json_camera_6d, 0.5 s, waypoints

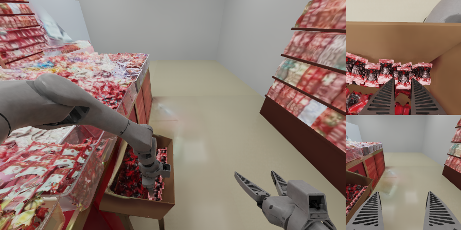R 288 211 491, -1 -21 98, 100 -2 1, 119. L -105 401 735, 0 83 56, 3 56 -83, 41. Base. Camera 550, 0 -83 -55
{"right": {"position": [0.288, 0.211, 0.491], "rotation": [-0.017, -0.978, -0.208, 1.000, -0.018, 0.006], "gripper": 0.119}, "left": {"position": [-0.105, 0.401, 0.735], "rotation": [0.999, -0.018, 0.028, 0.033, 0.557, -0.830], "gripper": 0.041}, "base": [0.000, 0.000, 0.000]}

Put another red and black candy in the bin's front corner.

{"right": {"position": [0.288, 0.211, 0.491], "rotation": [-0.016, -0.978, -0.208, 1.000, -0.018, 0.006], "gripper": 0.119}, "left": {"position": [-0.099, 0.420, 0.749], "rotation": [1.000, -0.015, 0.020, 0.025, 0.553, -0.833], "gripper": 0.042}, "base": [0.000, 0.000, 0.000]}
